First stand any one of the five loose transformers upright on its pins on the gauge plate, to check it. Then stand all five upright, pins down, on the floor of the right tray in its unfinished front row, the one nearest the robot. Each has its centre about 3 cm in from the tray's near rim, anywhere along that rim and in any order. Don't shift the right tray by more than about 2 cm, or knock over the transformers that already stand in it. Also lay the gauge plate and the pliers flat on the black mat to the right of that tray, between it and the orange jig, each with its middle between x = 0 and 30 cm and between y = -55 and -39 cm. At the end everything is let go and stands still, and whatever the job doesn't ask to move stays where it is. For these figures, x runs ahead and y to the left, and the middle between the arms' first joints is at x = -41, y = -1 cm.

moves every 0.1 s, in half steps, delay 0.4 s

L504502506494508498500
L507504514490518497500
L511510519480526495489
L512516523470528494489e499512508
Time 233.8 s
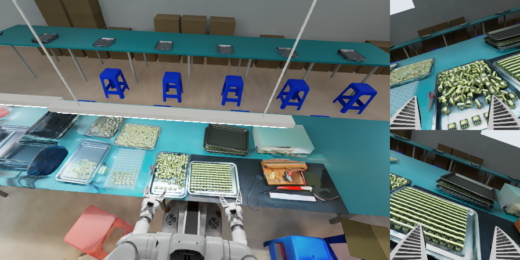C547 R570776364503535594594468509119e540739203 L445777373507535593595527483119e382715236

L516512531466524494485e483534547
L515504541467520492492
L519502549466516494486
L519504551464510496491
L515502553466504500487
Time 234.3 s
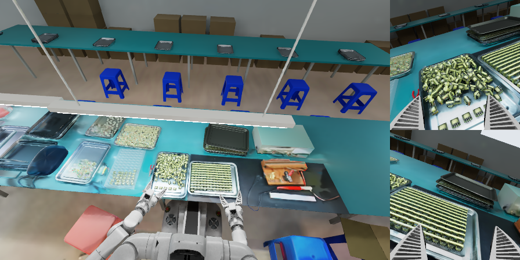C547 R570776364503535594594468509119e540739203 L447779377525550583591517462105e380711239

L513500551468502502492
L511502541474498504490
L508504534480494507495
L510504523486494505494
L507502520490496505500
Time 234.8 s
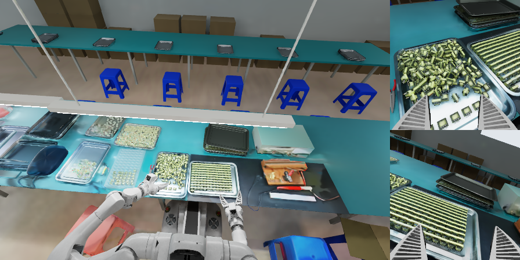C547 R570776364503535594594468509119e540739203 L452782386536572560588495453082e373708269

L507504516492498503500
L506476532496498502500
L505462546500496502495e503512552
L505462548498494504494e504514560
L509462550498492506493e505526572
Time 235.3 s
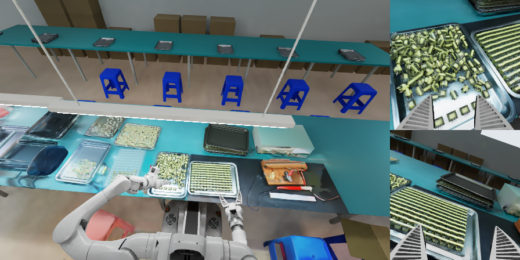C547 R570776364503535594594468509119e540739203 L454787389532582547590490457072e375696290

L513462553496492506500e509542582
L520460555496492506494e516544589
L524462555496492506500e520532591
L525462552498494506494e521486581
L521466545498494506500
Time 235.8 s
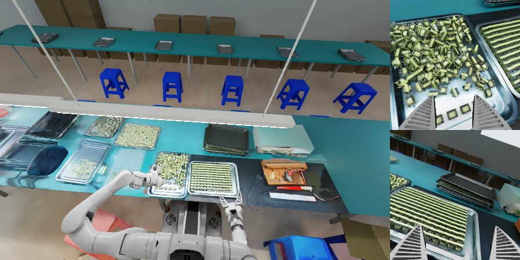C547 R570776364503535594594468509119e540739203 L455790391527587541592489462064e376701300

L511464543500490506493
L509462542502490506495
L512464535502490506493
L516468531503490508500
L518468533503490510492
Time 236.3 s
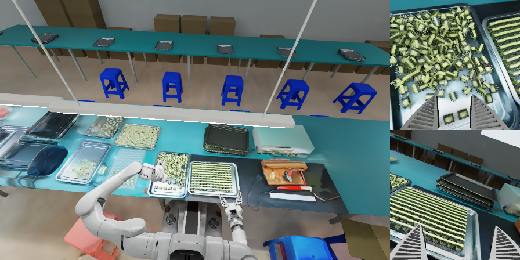C547 R570776364503535594594468509119e540739203 L458792394519593533595492469054e380702317

L524470533501490510494
L527484520497488514491
L531496510493486516494
L535510482489484521492
L535526452484482525495e652410564
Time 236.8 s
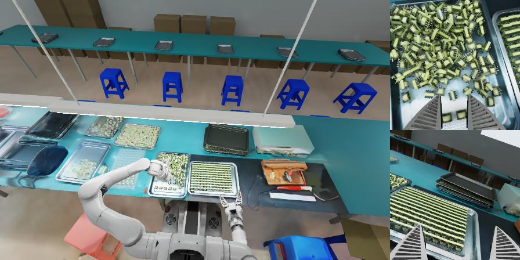C547 R570776364503535594594468509119e540739203 L460794395508596527597498478042e389685330

L537534452479488509500e611452545
L540538467477494491500
L523536477479496485500
L509528483483498487500
L504516494492498493500e508496503
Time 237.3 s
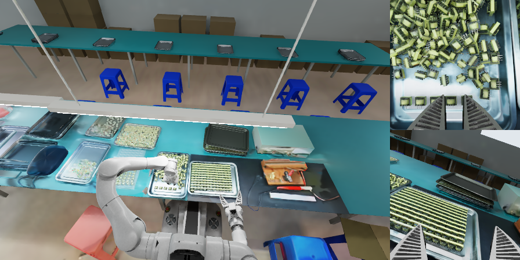C547 R570776364503535594594468509119e540739203 L467800387491599513599510491029e412666345

L502510498e516486501
L504500504
L504496504
hold
hold
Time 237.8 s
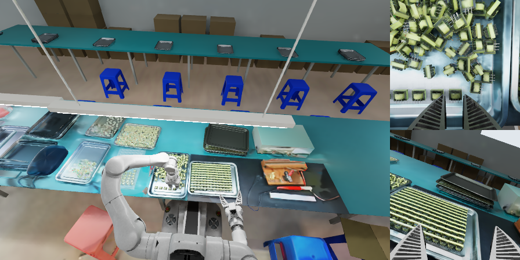C547 R570776364503535594594468509119e540739203 L471807382498600500600502493029e418668348

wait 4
L502512500
L504524500
L500530500
L496528502
L496524502
L498520504
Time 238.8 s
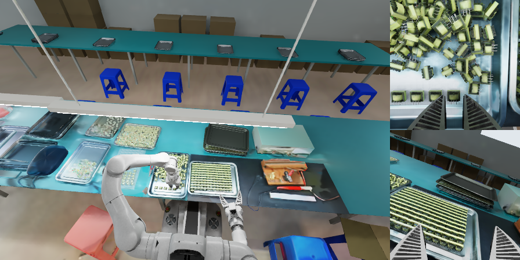C547 R570776364503535594594468509119e540739203 L472808383499600500600501494029e420667349

L498512504
L496506504
L496502504502500500487
L496502504502500500487
L496502502500500500494
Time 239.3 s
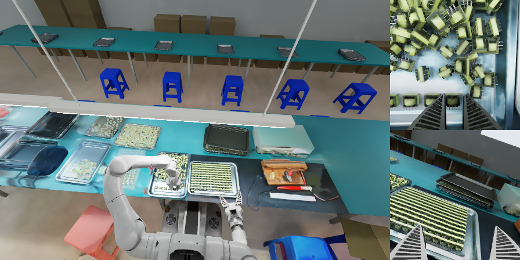C547 R570776364503535594594468509119e540739203 L472813382499600500600501494029e420670350

L498502502500502500495
L498502502500502500495e506494500
L500480498500500500505
L500456500
L499442510518502499500
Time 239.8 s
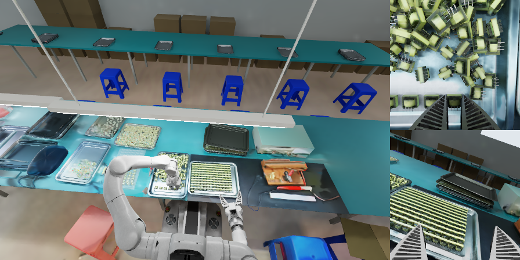C547 R570776364503535594594468509119e540739203 L472813383499600500600501494022e420670350

L497440520534506496500
L492446539548506495500
L493450555554506493500
L492458559556504490500
L490464561556504490500
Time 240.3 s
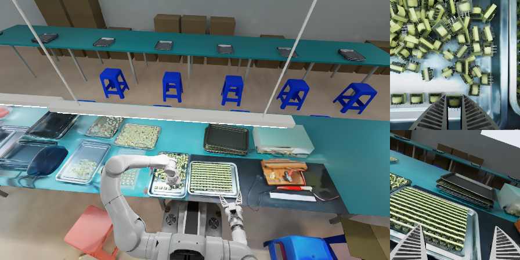C547 R570776364503535594594468509119e540739203 L471806384500600508600501492022e417665346

L488472559555504488500e461534484
L486476557553504489500e464554494
L483476555551504487500
L471490548547504487500
L458498531545504487500
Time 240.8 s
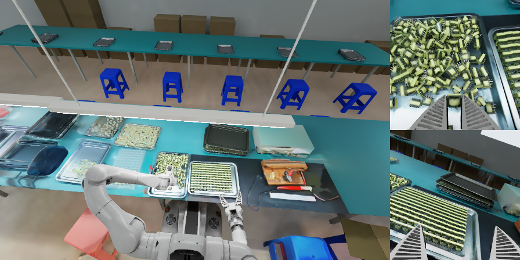C547 R570776364503535594594468509119e540739203 L467797398506585552599501486022e402666337

L447504521543504489500e426622439
L438510502541506489500e420632413
L419524485541504489500
L424524471543508487500
L433530460541512485500e503626484
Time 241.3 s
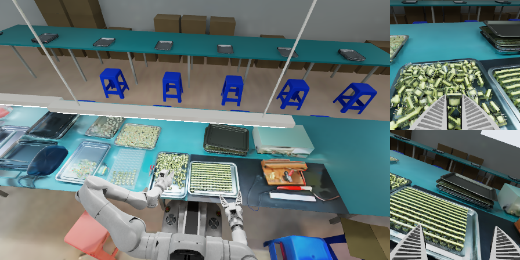C547 R570776364503535594594468509119e540739203 L463791411520551584597499477022e393685334

L424542441531510490500e504612476
L415550423524508492500
L404556412510504497500
L406544416502502498500e484546443
L418530433e476526433
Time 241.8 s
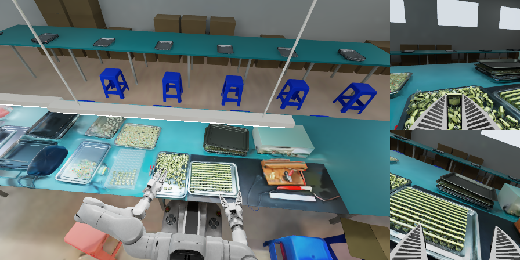C547 R570776364503535594594468509119e540739203 L450788410533509594594500467022e384712323

L430536436
L443534450
L448542445492498503500
L454548441490500503500
L454554437490500503500
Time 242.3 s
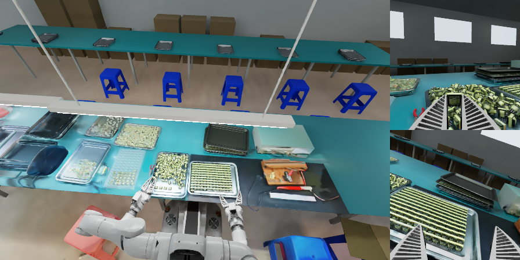C547 R570776364503535594594468509119e540739203 L431793395537497593593500463022e382727312

L454560435490500503500
L452564433490498501500
L458576437488498501500
L468584440488498501500
L482542473
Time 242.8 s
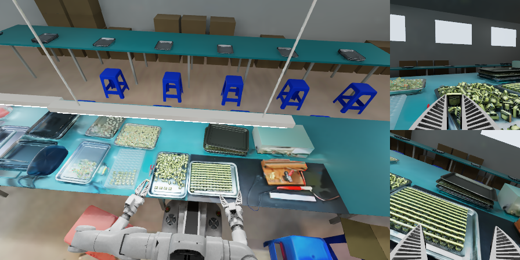C547 R570776364503535594594468509119e540739203 L422794390537495593593501463022e378730297

L489518491
L494504498
L494498502
L494498502
L494498502
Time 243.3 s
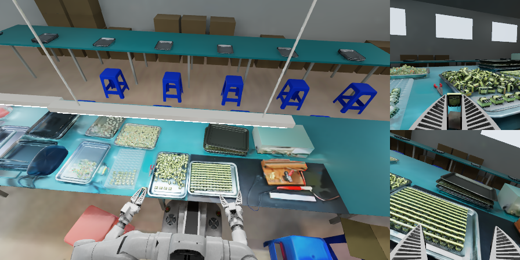C547 R570776364503535594594468509119e540739203 L415806380537500593593500463022e379737285

L494498502
L496500502
L496500502
hold
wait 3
L502512500
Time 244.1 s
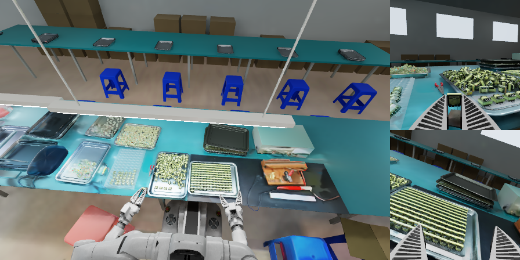C547 R570776364503535594594468509119e540739203 L414806380536500593593500464022e379737285

L502524500
L502526500
L502520502e510524475
L502514500e506516470
L499530486
L501524488
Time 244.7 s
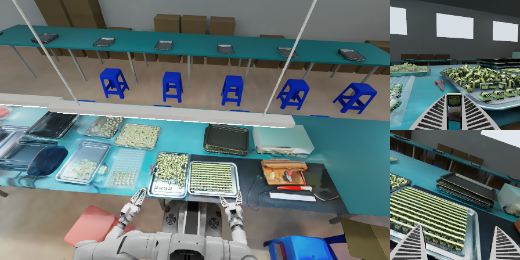C547 R570776364503535594594468509119e540739203 L414809380536500593593500464022e380740284

L500508498
L500506498498500500514
L500506498498500500509
L500506500498500500505
L500502500
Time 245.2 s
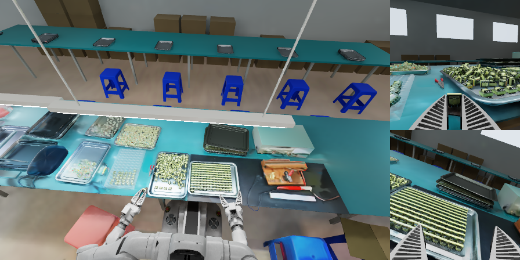C547 R570776364503535594594468509119e540739203 L414811380536499593593500464022e382743281

hold
hold
L500476500
L500452500
L504462496490502505505e470422498
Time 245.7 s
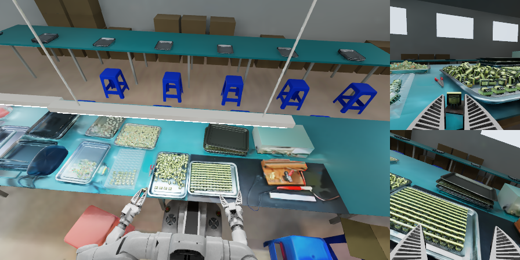C547 R570776364503535594594468509119e540739203 L414812380536500593593500464031e381742281

L504482494479504509505e469400514
L509512477473504510506
L513516477476504508500
L509506489482504507500
L505514484482502505500
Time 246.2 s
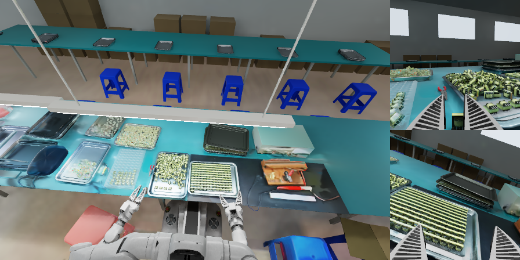C547 R570776364503535594594468509119e540739203 L413803383534502594594500466033e378732282

L504536464476502506500
L503542458474502506500e486456437
L499542458472500508500e480460375
L491536456470498508500
L486516475472496508505
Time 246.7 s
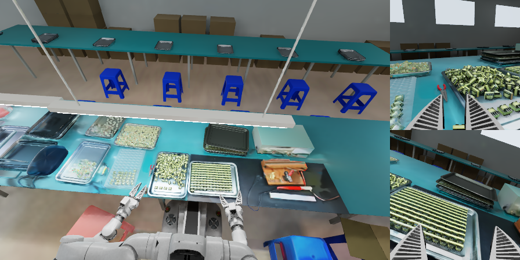C547 R570776364503535594594468509119e540739203 L414799385535514593593502464037e375715284

L495506482473498510505
L497506484467498512500e515474397
L499502486463500514500e515474425
L499498490457500517500
L503498490455500517500
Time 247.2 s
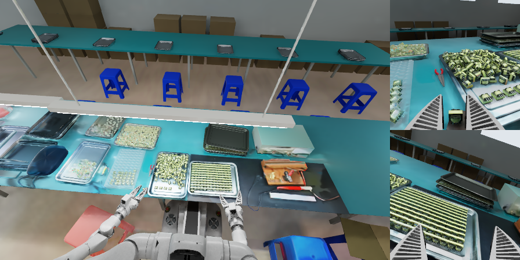C547 R570776364503535594594468509119e540739203 L414803381534535587593501464039e373705262

L509508489451502517500e489482547
L512512493449502519500e485498583
L510504505451502521500
L507504510455504521500
L505506510465504516500
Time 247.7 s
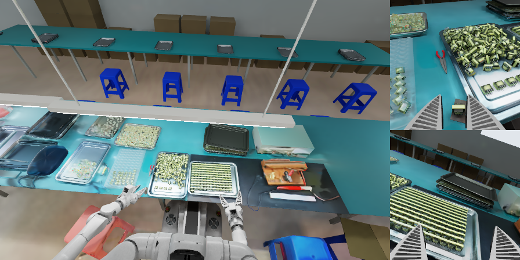C547 R570776364503535594594468509119e540739203 L412802380526567569594501465041e374696253

L505504510475504512500e512496593
L503500508488502507500e507506548
L499486518
L499492510
hold
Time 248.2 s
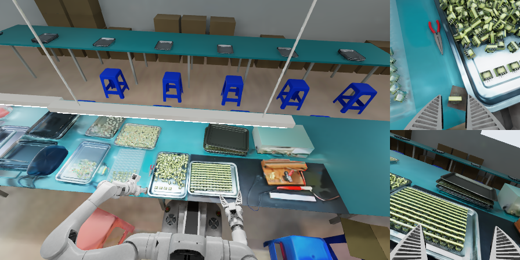C547 R570776364503535594594468509119e540739203 L414805379515591538593500464041e373693277

hold
L500510502500500500493
L500522504500502500493
L499524508500502500495
L500524506
L500518506
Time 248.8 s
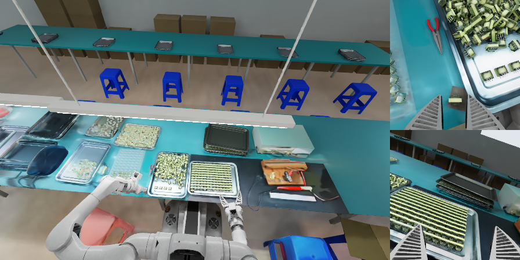C547 R570776364503535594594468509119e540739203 L414804380513593535593501464040e374694283

L500514504e498516500
L500508504e498516498
L499486518
L501490512504500500484
L500498502502500500484
